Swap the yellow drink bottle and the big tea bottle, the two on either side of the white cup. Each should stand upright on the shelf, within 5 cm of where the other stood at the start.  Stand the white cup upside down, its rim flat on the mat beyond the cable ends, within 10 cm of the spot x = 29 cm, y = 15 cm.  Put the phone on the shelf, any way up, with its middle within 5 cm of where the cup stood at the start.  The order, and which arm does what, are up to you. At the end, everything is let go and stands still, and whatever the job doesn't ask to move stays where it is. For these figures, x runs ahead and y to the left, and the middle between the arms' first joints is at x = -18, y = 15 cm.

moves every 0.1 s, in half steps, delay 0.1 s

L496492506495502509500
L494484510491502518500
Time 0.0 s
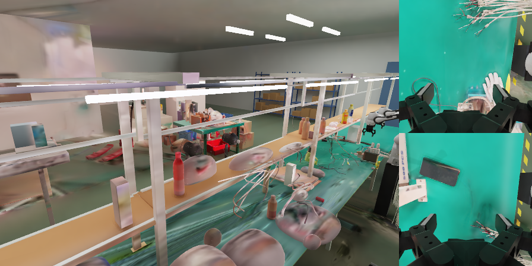C516 R999715999499600502565502424085e999631982 L999716970501600500567500425085e999632881

L485470520480506536500
L479458530473506551500
L474446537468508562500
L470440543466510567500
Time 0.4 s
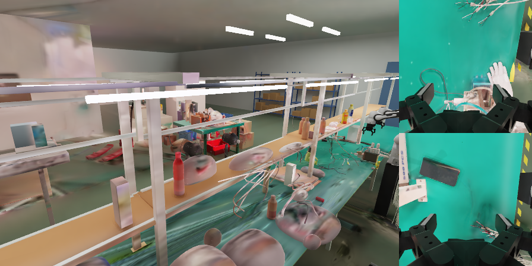C516 R999715999499600502565502424085e999631982 L999710973481598491563505422085e999632883

L466440545466512572500
L465440548466512572500
L465440548470514572500
L466440550472516571500
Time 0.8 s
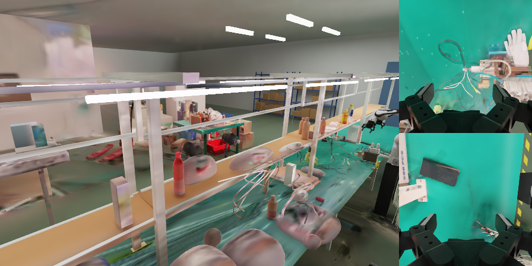C516 R999715999499600502565502424085e999631982 L999701979445581479552514416085e999632887

L466440550477522571500
L465440552481526571500
L468440553485532570500
L469442551486536569500
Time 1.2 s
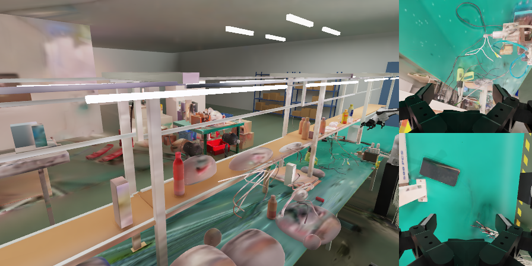C516 R999715999499600502565502424085e999631982 L999690987417552480534519408085e999633892

L471446545487540566500
L473444542489544565500
L476442538490548562500
L477442535490552562500
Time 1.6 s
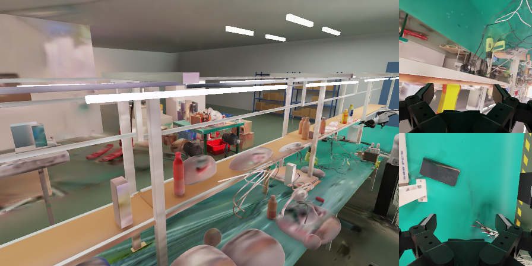C516 R999715999499600502565502424085e999631982 L999680997402521499506520402085e999635893

L481442534488554559500
L483444533489556556500
L486450531489554550500
L487454528490550543500
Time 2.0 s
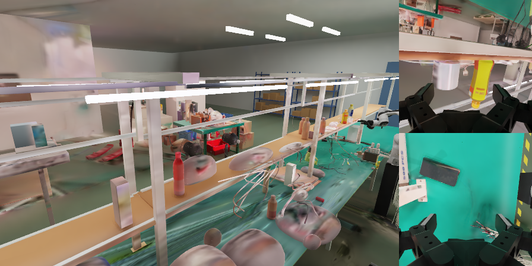C516 R999715999499600502565502424085e999631982 L999670999404490527472510404085e999639894

L490466520492540530500
L492478515495530522500
L495492509496518511500
L497502504499510503500
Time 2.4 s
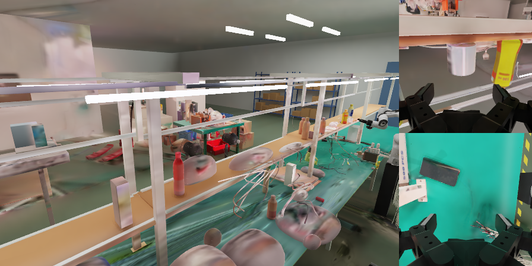C516 R999715999499600502565502424085e999631982 L999664999413477544455500411085e999639895

L498508501
L497510499
L497510499
L497510499
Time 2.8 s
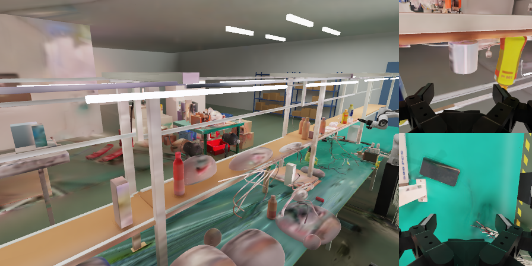C516 R999715999499600502565502424085e999631982 L999664999414477545454500411085e999639895

L497510499
L497508499
L500506500
hold
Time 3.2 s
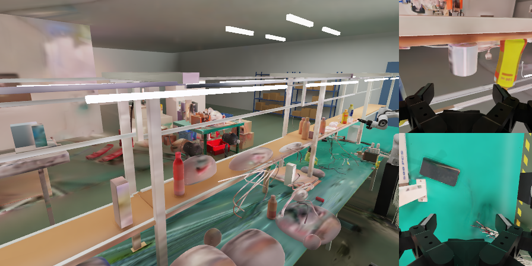C516 R999715999499600502565502424085e999631982 L999665999414478545454500411085e999639895

hold
L504498503
hold
hold
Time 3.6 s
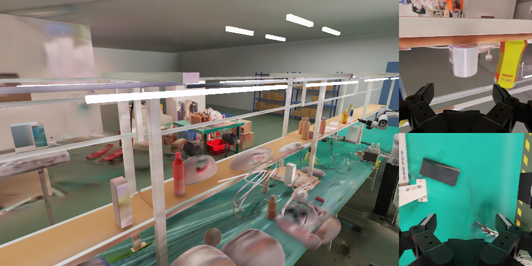C516 R999715999499600502565502424085e999631982 L999665999414478546453501412085e999639894

hold
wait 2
L478500510
L458502523
L426504540501500502500
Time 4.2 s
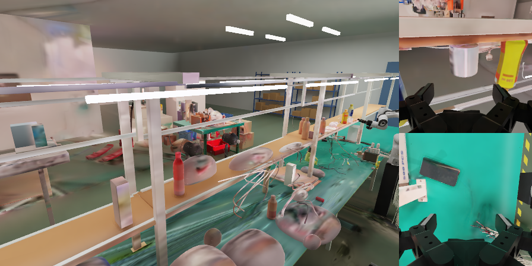C516 R999715999499600502565502424085e999631982 L999666999414478546453500412085e999637896

L401504557
L388506563
L385508566
L402506558
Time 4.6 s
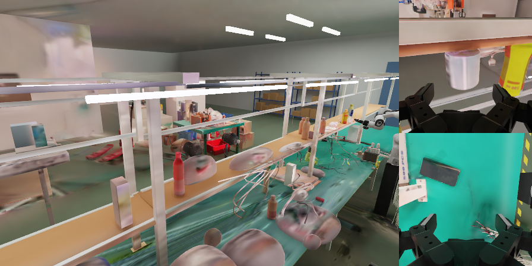C516 R999715999499600502565502424085e999631982 L999666999414477547453499412085e999631903

L421502549
L448498536
L469492524
L483488515
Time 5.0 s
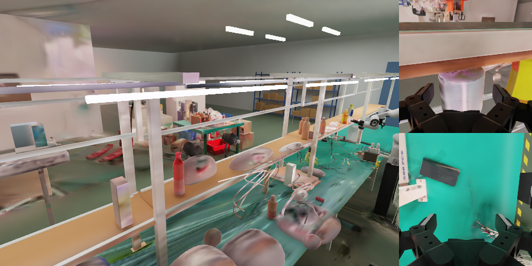C516 R999715999499600502565502424085e999631982 L999668999414479546453500412085e999627909

L490486507
L491484504502500504460
L490486503502500504460
L492488502502500504460
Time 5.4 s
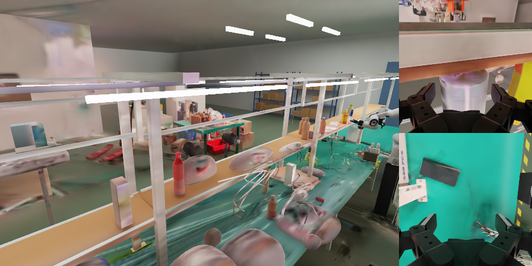C516 R999715999499600502565502424085e999631982 L999668999414479547452500412072e999627910

L492492502503498501460
L496498502503500501460
L499502503500500500460
L502502504500500500460
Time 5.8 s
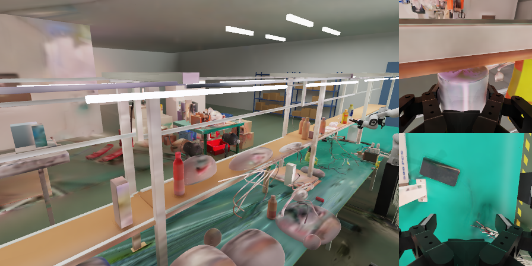C516 R999715999499600502565502424085e999631982 L999667999414478546453500412057e999627910

L503500501500500500460
hold
hold
hold
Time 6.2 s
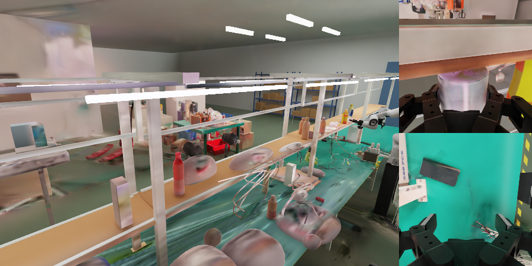C516 R999715999499600502565502424085e999631982 L999666999414477546452500412056e999627910

hold
L504482498
L506464495
L530454483
L553454468
L564464458
L569474454
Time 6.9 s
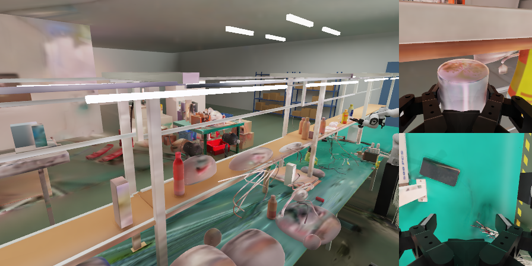C516 R999715999499600502565502424085e999631982 L999661999415477547452502412056e999628908

L553488459
L536498465
L520504473495496498490
L511506477495496498490
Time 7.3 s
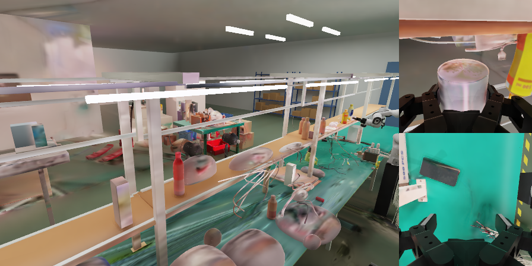C516 R999715999499600502565502424085e999631982 L999658999415475547451501413056e999630905

L509506482494498496490
L507506483494498496490
L509502487
L509500491
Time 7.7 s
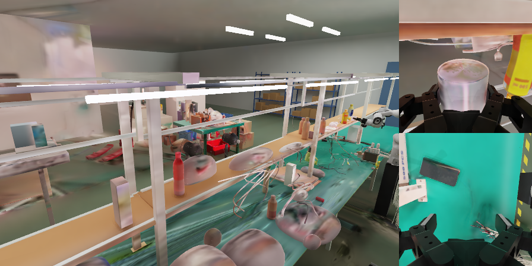C516 R999715999499600502565502424085e999631982 L999659999414478546452500412056e999631903

L506500495
hold
hold
hold
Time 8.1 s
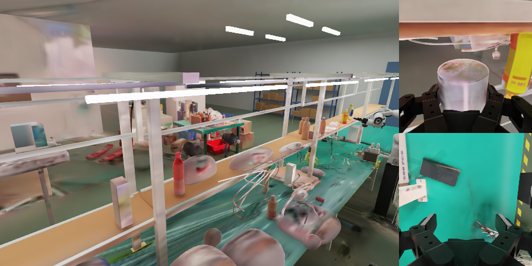C516 R999715999499600502565502424085e999631982 L999659999414478547452499412056e999631902

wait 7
L518504491502498499490
L537506480
L541528465500490487490
L541548451500482478490
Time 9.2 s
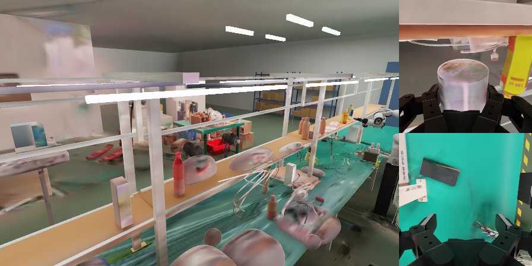C516 R999715999499600502565502424085e999631982 L999661999413480545454502411056e999632901

L518576440500470462490
L497596439500460453490
L483614442498456445490
L476626445496456442490
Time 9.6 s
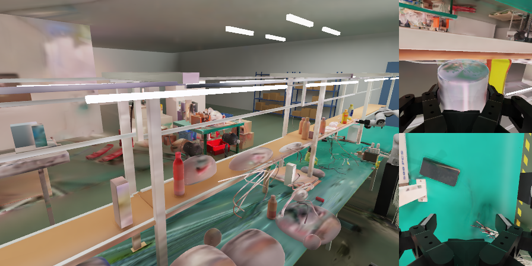C516 R999715999499600502565502424085e999631982 L999676999403506525476512404056e999633899

L480636454494458436490
L485644459490460434490
L494648465489462430490
L504650471486464429490
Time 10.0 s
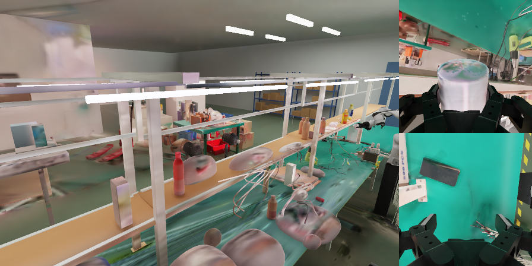C516 R999715999499600502565502424085e999631982 L999694997407535508497514401056e999631901

L520650482485466427490
L531650490484470426490
L543646497485474423490
L551642500487476422490
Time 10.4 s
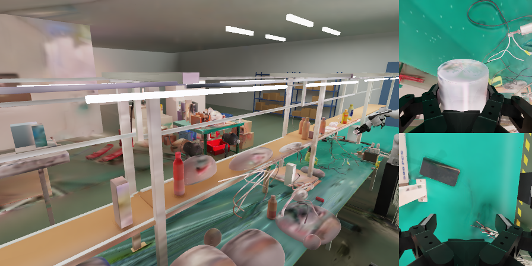C516 R999715999499600502565502424085e999631982 L999719993431571490518504402056e999626906

L564632505489478421490
L573626509490478420490
L588616513493480421490
L597608518495482420490
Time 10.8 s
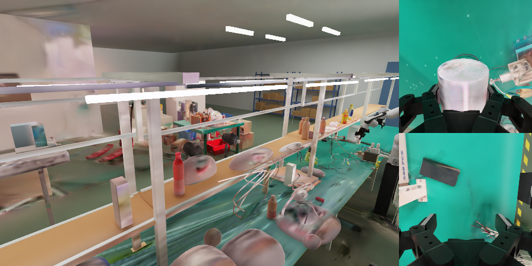C516 R999715999499600502565502424085e999631982 L999738993466593482527492404056e999624912

L607598524498484421490
L613590528499486420490
L616580538504486420490
L617572544508486421490
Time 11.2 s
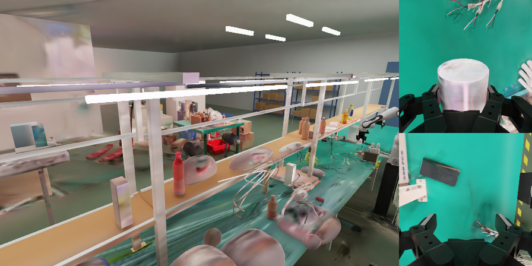C516 R999715999499600502565502424085e999631982 L999751995502598483529483406056e999625919

L615562554514484422490
L612554562518482422490
L608542572523480424490
L605532580526478425490
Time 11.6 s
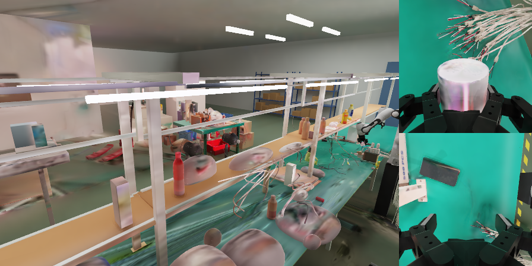C516 R999715999499600502565502424085e999631982 L999760999546589497531481407056e999627927

L595524592531474430490
L587520598534472433490
L569520607539466437490
L556518611543462442490
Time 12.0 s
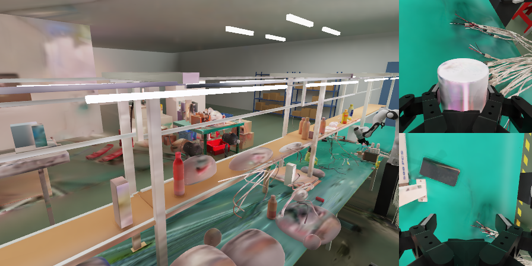C516 R999715999499600502565502424085e999631982 L999764999570569522541487410056e999632935

L532518618546456447490
L514518622546450453490
L496516626547446460490
L486516627547444464490
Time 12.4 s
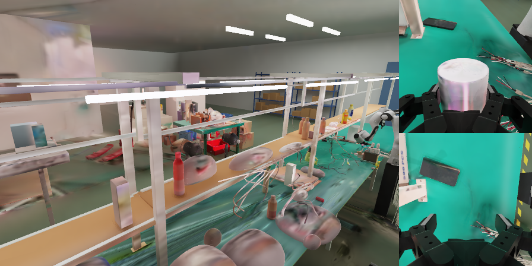C516 R999715999499600502565502424085e999631982 L999767999573548550559495419056e999638942

L482528615543450468490
L482538602538458473490
L486556573528472480490
L489570552520484486490
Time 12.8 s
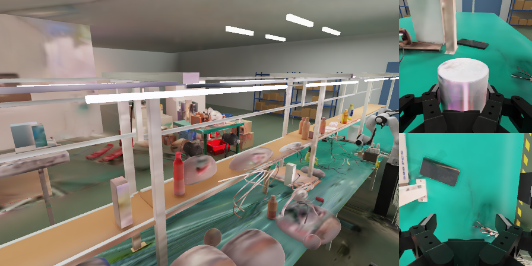C516 R999715999499600502565502424085e999631982 L999775999562529573576500435056e999649949

L492564535513492489490
L491552527511494490490
L491534522510496493490
L492520520508496494490
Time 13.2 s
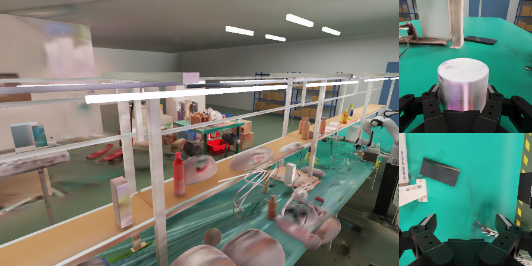C516 R999715999499600502565502424085e999631982 L999784999561527574577500436056e999657953

L493506519508498494490
L493504519505498496490
L493504519505498497490
L493504517
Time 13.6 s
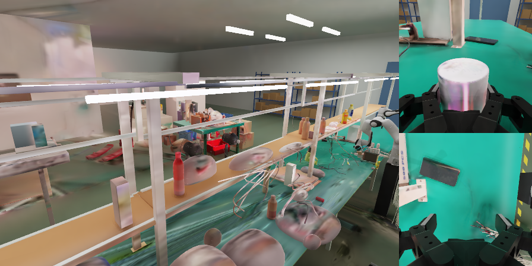C516 R999715999499600502565502424085e999631982 L999784999561525575577500437057e999660954

L494504516505498497529
L494504516503498496529
L495504513503498496529
L498500510503498496521
